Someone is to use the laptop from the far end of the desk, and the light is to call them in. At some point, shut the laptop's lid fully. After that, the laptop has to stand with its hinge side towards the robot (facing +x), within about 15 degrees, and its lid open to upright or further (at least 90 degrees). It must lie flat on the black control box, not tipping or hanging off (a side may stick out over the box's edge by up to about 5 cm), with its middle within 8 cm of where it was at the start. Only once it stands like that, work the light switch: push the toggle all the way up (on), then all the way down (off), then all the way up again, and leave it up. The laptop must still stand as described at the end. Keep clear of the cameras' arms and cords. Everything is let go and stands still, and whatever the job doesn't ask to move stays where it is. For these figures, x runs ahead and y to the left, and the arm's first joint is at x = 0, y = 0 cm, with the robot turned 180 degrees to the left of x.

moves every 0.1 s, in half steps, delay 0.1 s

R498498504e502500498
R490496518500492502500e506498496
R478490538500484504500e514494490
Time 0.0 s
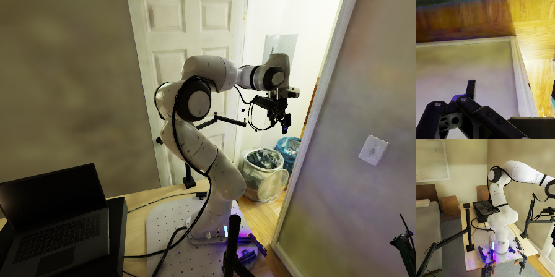C532 R587622458516598493470512595084e481555390

R461480564502472506500e524492484
R443470587502460508500e534488482
R423462607502450510500e544484480
R401456621502442514500e556482481
R381450631502434518500e566480485
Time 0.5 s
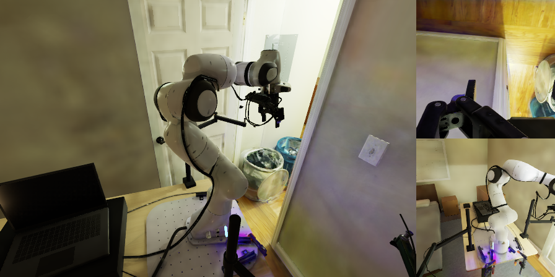C532 R578619471516599496452511587084e484554387

R359446635500426520500e574478491
R337442634500420522500e582476501
R315440630498412522500e586478511
R293438622498408524500e586478521
R273436608496402524500e584480535
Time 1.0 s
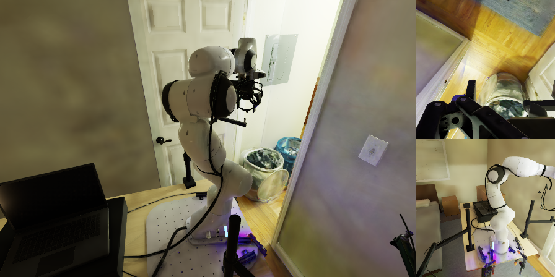C532 R548610496508600503416505554084e495551385

R255436589494398524500e577482549
R241434567494396522500e569486561
R230436543492394522500e557488571
R222436517490392522500e545492580
R218438489490390520500e529496586
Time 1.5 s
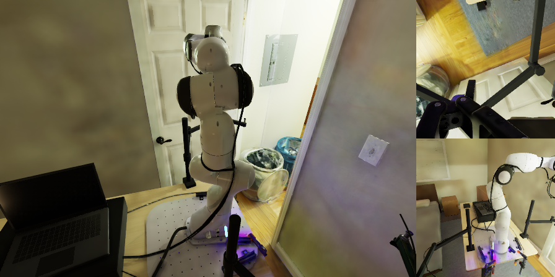C532 R499600509494600501400495492084e506549390

R220440463490390518500e513500590
R229442437488392518500e497504590
R239446411488394516500e481506588
R255448391488396516500e467510584
R271452374488400514500e455514576
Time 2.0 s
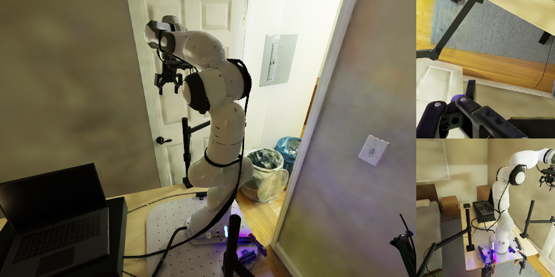C532 R445591497488599490429484431084e508548401

R291456360488404512500e445516565
R314460350488408510500e437518557
R336464344488414510500e434520547
R358466347488420510500e434520537
R380468353490426508500e434520527
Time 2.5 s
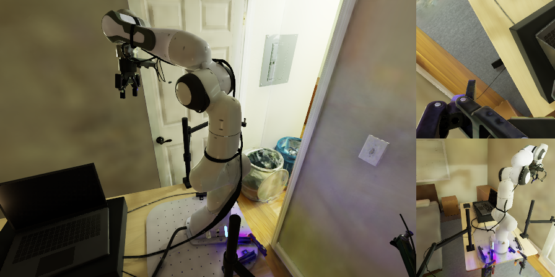C532 R410586470491597479475477406084e500550409

R401472365490434506500e436520519
R421476379492444506500e440518513
R439480401492454504500e448516509
R457482426494464504500e458514508
R474484454494474504500e470512508
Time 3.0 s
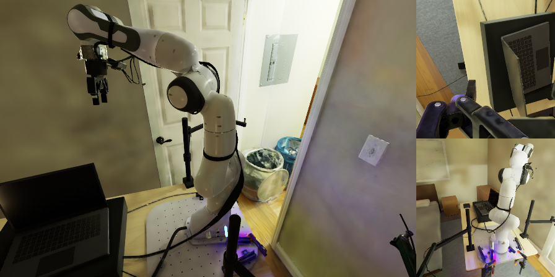C532 R390582441498596472516472405084e491553411

R488486480496484502500e480508508
R496488496496490502500
R500490502496494502500
R500490500
R502492500
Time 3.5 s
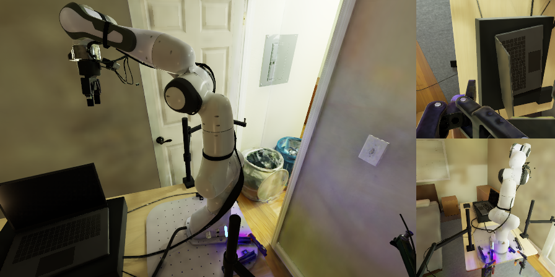C532 R387582437499596471524472407084e488554411

R502492498
R502492500
R500494500
hold
hold
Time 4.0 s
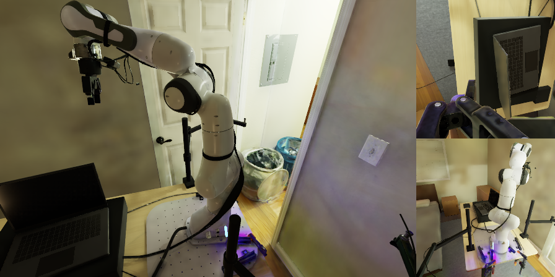C532 R388580437499595469525471408084e487554412

hold
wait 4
R476524494e488504502
R416584473498494502500e458518506
R345664440496486502500e418536503
R361652445498488502500e426534503
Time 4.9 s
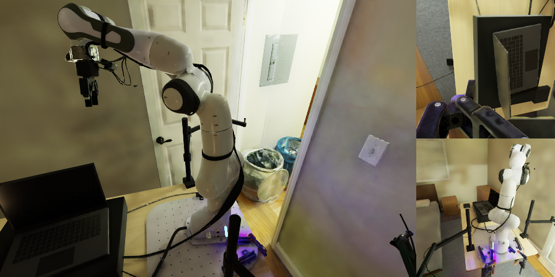C532 R383584435499595469527470409084e484555412

R341702418500484500500e406546491
R351710410502484502500e408550479
R379680419504488504500e426542473
R427620445504492504500e456526480
R468554480
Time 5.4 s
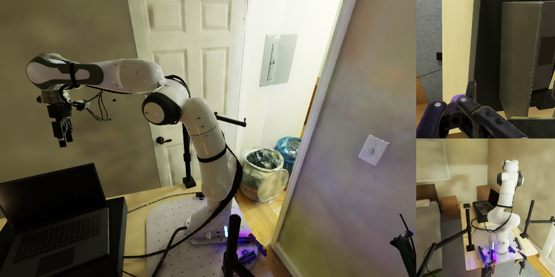C532 R355621418504595468536469412084e468564410

R494506508
R504486518502502506500
R504486512500502506500
R504490506
R502496502
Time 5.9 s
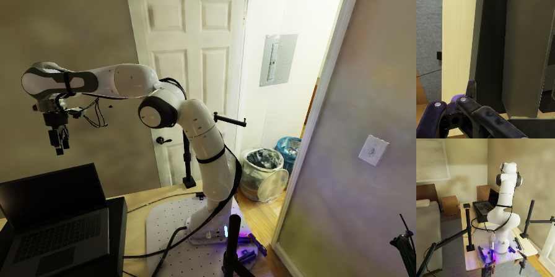C532 R352625417504595469537470412084e465566409

R504502500
R504506498
R504506498
R504504498
hold
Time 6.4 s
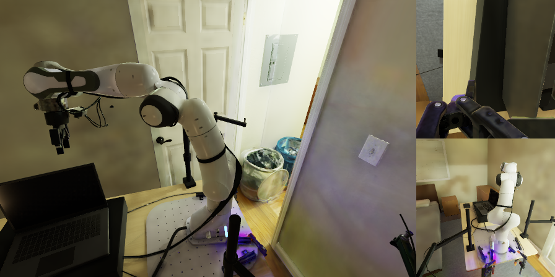C532 R352625418502595469537470412084e466565409

hold
hold
hold
hold
hold
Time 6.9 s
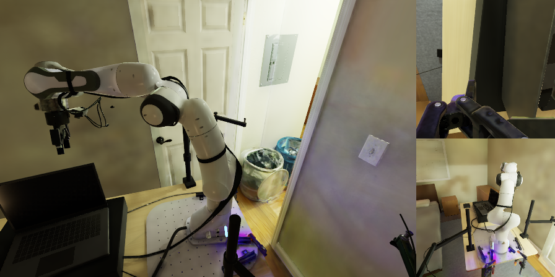C532 R353625418502595469537470412084e466564409

hold
R500524494506500500460
R504550486510500500460
R512574474514498500461
R522586464518498498472
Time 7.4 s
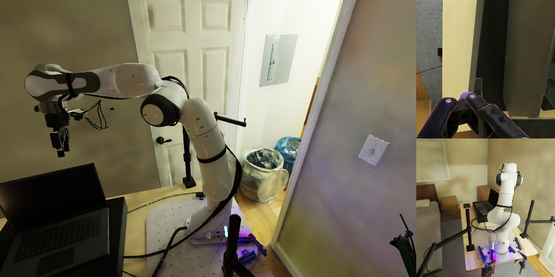C532 R352628417501595469538471412065e467564409

R526580462520498498481
R537546446520500498491e544470484
R545514434518502498500e554466485
R551490425516502498500
R545482444514504500500
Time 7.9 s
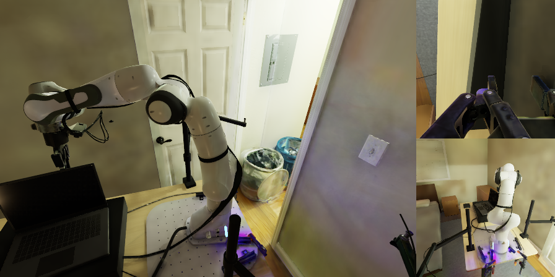C532 R355640406502597478540479411042e471561405

R547488438516504500500
R547494432518504500500
R551498421522502500500
R543500432520502500500
R543506432520504502500
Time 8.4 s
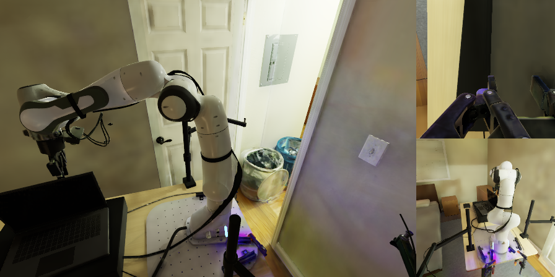C532 R361638393501599486540487409042e479556401

R543514432520504502500
R545518426522504504500
R537516440520504502500
R537524440520504504500e526490488
R535530442522504504500
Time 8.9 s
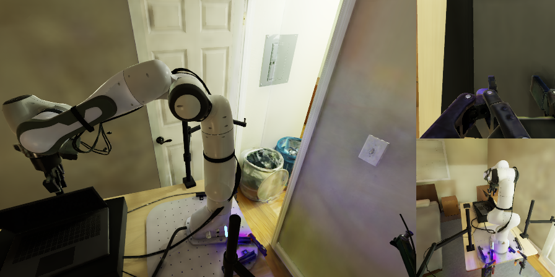C532 R368641379499600497541497409042e485553396

R535538438522504506500
R528532452518504504500
R526538454518506506500
R524542456520506508500
R525552448522506510500
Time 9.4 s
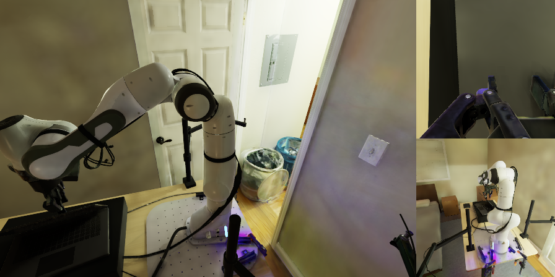C532 R374648367497600507541508409042e488552393

R520544456518504508500
R518550458518504508500e484506500
R512558460518504508500e472510506
R508570458518504510500
R500562466514504508500
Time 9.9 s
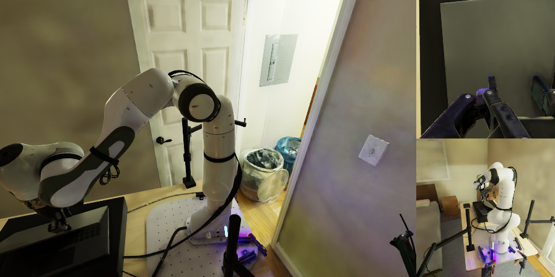C532 R380658358492598520540521411042e488552391

R498568470514504508500
R494572472514506508500
R492576472516506510500
R490558476510504508500e438528515
R486554480510504506500e436530517
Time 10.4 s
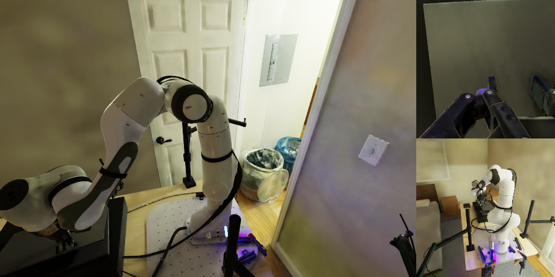C532 R383671352488595530539532414042e481555391

R482546486510504506500
R482544492510506506500
R482532496510506506500
R482526498508506504500
R482520498508506504500e456526518
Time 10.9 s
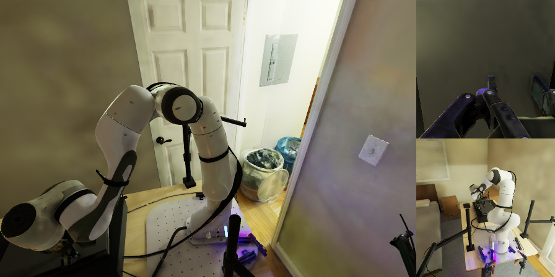C532 R384680350485593534539537416042e474558393

R482518500506508504500e456526520
R480512502506508502500
R478512504504508502500
R476512506504508502500
R476512506502508502500
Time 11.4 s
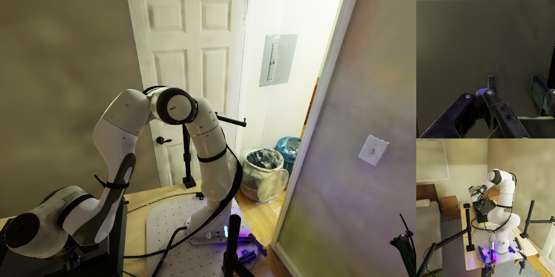C532 R385683349484592536539539416042e470560395

R476514506502506502500
R476514506502506500500e464526518
R478514506502506500500e464524518
R478514506502508500500
R478514506500508500500
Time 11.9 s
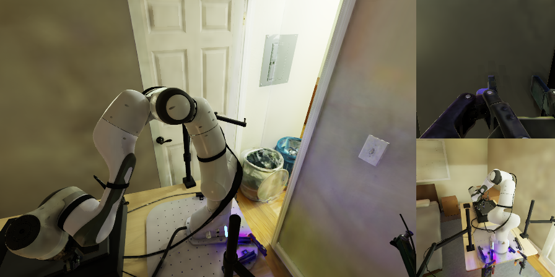C532 R384684349483592536539540417042e470561395

R478514506500508500500
R478514506500508500500
R478514506500508500500
R478514506500508500500
R486500488500508500500
R492486472500508500500
R501486452500508500500
R505486446502508500500
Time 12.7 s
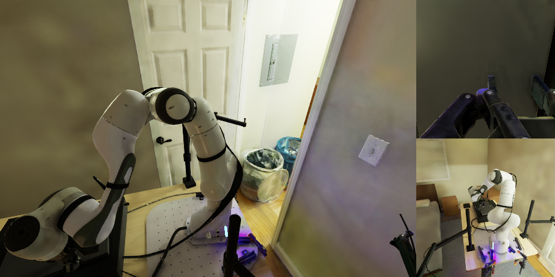C532 R385683347483592536539540417042e469561395

R503488452502508500500
R496498464502510500500e464526502
R492506476502510498500e458530508
R484514490502510500500
R474518500502508500500
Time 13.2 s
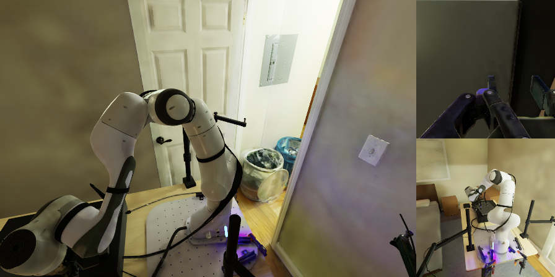C532 R389683339483592536539540417042e468562394

R470518508502508500500
R468512514502508502500
R466506518502508502500
R466504522502508502500e472522522
R466502522502508504500e474522522
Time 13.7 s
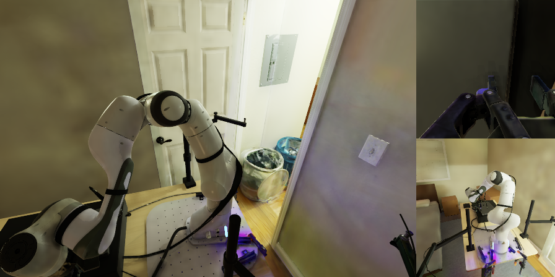C532 R389687339484592536539539417042e465565395

R468500516502508502500
R474498510502508502500
R476496506502508502500
R476492504504508504500
R476492506504508504500
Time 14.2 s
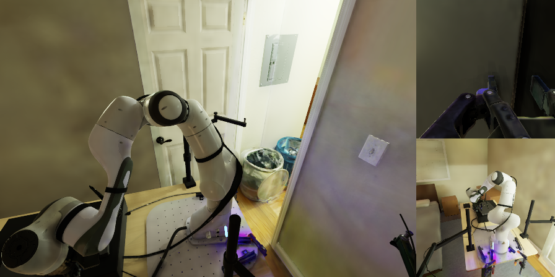C532 R388688341484592536539539416042e463566398

R478494504502506502500
R484498502
R492502500
hold
hold
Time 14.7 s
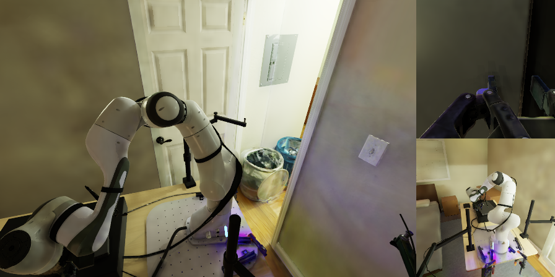C532 R385687342484592537536540416042e461567398

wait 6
R500498502
R500498504
R500498504
R500498504
R500498504
R500498504
R500498504
hold
hold
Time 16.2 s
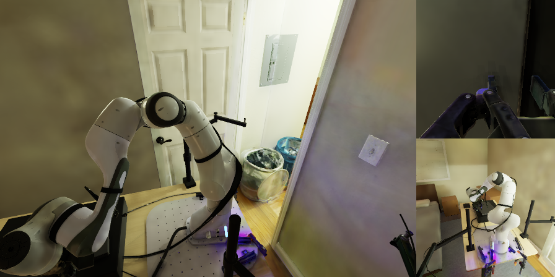C532 R385687341484592537536540416042e461568398

hold
R496502516
R490502528
R486500538
R482500544
R484500540
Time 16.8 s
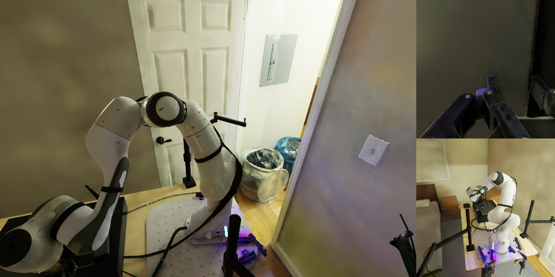C532 R384687343484591538535541416042e461567399

R484500540
R484492540
R484484540
R484476540
R484468540
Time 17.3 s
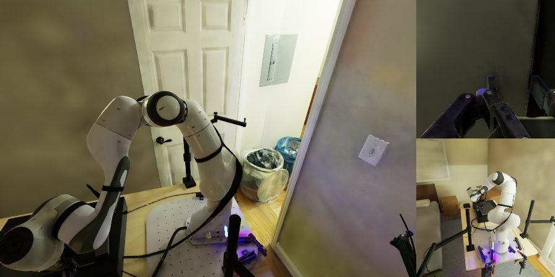C532 R384687343484592536536540416042e462567399

R482450542
R482432544
R477408550
R473388560
R469372570506500502500
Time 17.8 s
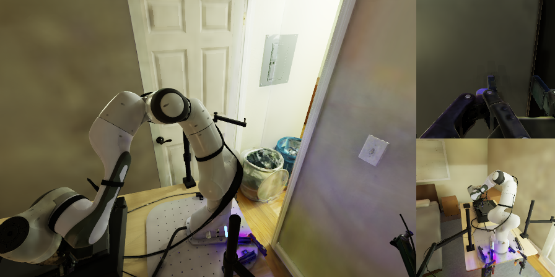C532 R384681344486593534536537415042e466564400

R467362576508500504500
R463362586510500504500e588450481
R459364592510500504500
R455370604508502502500
R451376611508502502500
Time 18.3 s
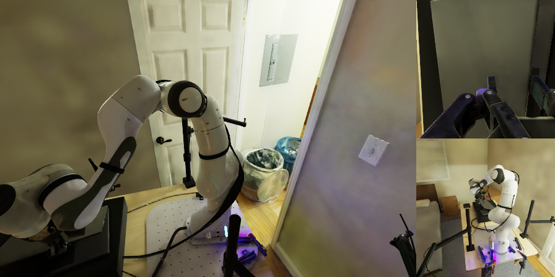C532 R381661350485593534537537415042e478556398

R447390621506502502500
R447402627
R447424629
R451442623
R463462598
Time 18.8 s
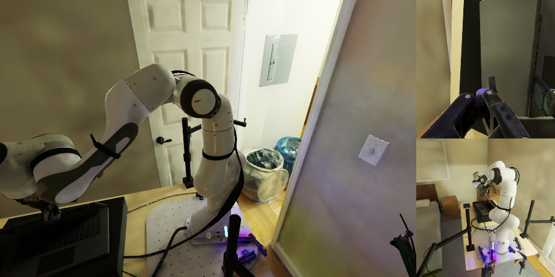C532 R374643366483591537535541416042e488552395

R451484579488496496500
R437498565478494498500
R442502547478494498500
R432506521474492504500
R428506497472492508500
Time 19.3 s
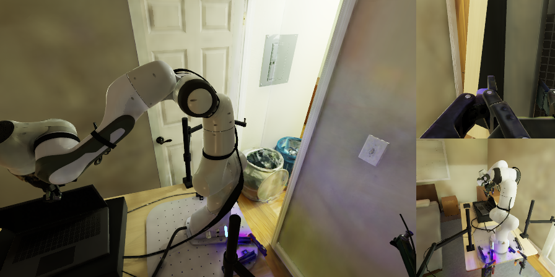C532 R367640380483592534535538415042e488552398

R428504481472490512500
R432502479474490512500e468514532
R446500483478492508500
R454500484480494506485
R456498484482494506485
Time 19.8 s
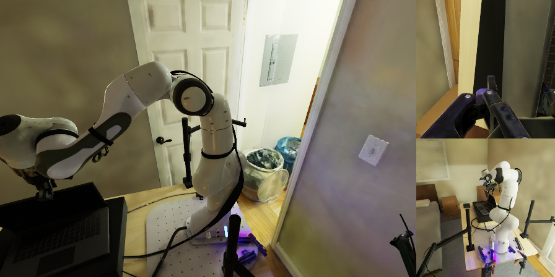C532 R359641378477594525536532412040e485553401

R454498484482494506489
R452498485482494508500
R452498487482494506500
R454500486484494506500
R458500488484494506500
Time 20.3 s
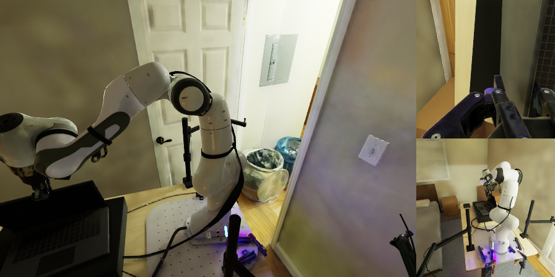C532 R356640377474594520536529411027e484554403

R464500490486494504500
R470500492488494502500
R474500492490494502500
R476500494490494502500
R476500494490496502500
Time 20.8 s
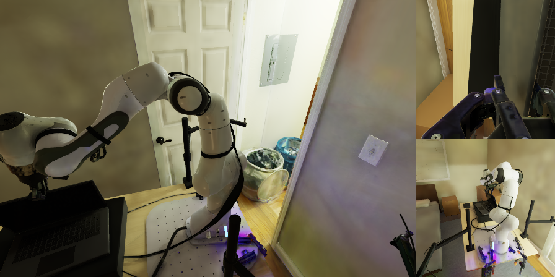C532 R354640376472595517537527411027e482555404

R480502496492496500500
R486502498494498500500
R490500498
R496500498
hold
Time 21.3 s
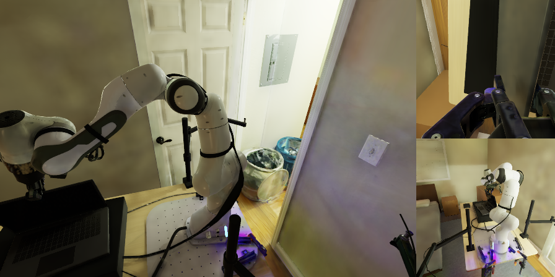C532 R351641375472595513538524411027e480556406

hold
R504498500
R504498500
R504498500
R504498500
R504498500
R504498502
R504498502
R504498502
R504500502
R504502502
R504504502
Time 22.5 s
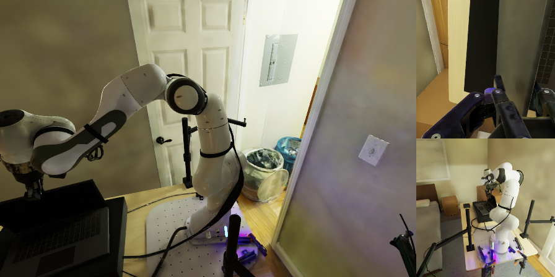C532 R350640375471595513538524411027e480556406

R504504502
R504504502
R504504502
R504502502
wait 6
R500500502500500500473
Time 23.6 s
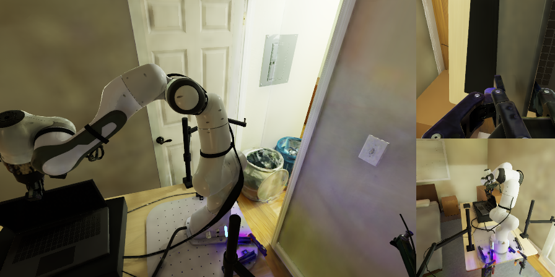C532 R351640375472595514538524411027e480556406

R500500502500500500473
R500500500500500500476
R500500502500500500486
R498500504500500500493
R498500504500500500493
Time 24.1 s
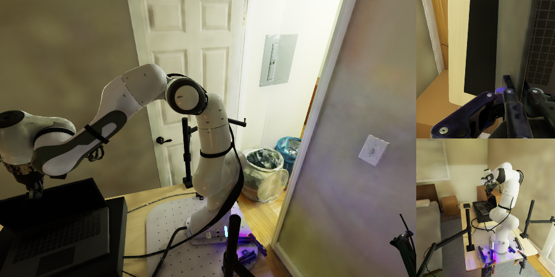C532 R351640375472595514538524411007e480556405

R498500504500500500493
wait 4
R498480504
R498460504
R498440504
R500420502
R500422500
R496424490
R494430484502496504493
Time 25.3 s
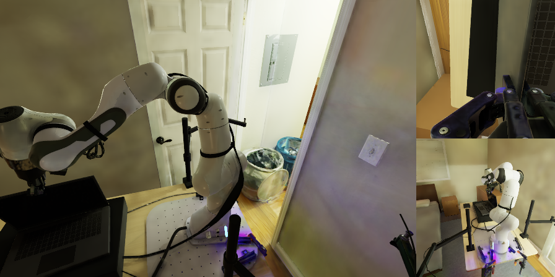C532 R352639377474596513536522410007e481555406

R492436484502494506493
R492440484502494506493
R492440484502494506493
R490444484502496506493
R490458488500496506493
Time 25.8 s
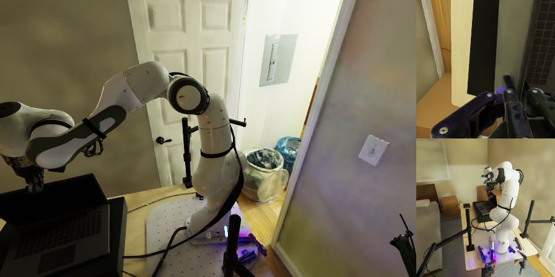C532 R352635376474596514537523410007e482555405

R488476492
R488492498
R490502502
R490506502
R490506502
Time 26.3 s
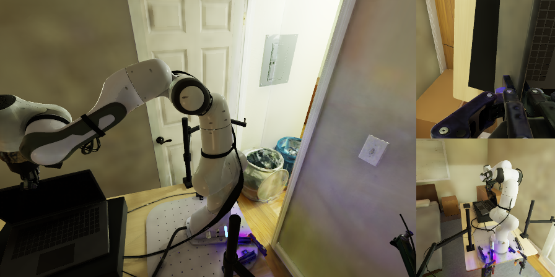C532 R352630375472595514538525411007e484554403

R494506502496510502493
R498506504496518502493
R504506506494530502493
R508504508492540502493
R514506512492546502493
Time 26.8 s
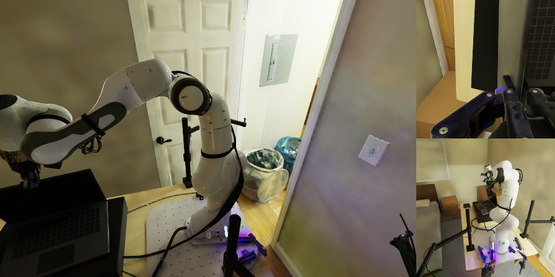C532 R352630376472595514533523408007e483554403

R518506516494552502493
R522506520494556502492
R526506522496558502491
R528504520496558502491
R532502518498560502490
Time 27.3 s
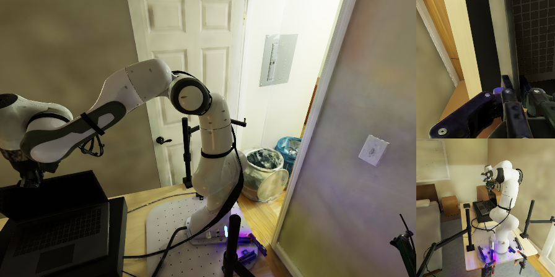C532 R353631378475596514511517402010e484554403

R532500516498560502490
R534500514496560504490
R534500514496560504490
R534502514496560504490
R534504512498560504490
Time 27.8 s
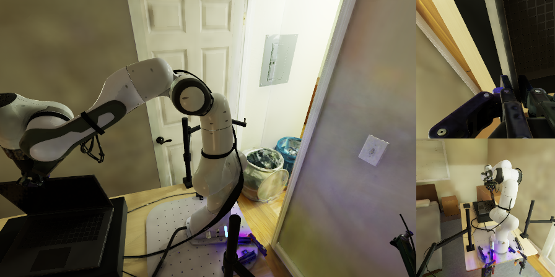C532 R356631380479596517483513402012e485553402

R536504512498560504490
R536506514498560504490
R536504516498560506490
R536504516500560506490
R538504518500562504490
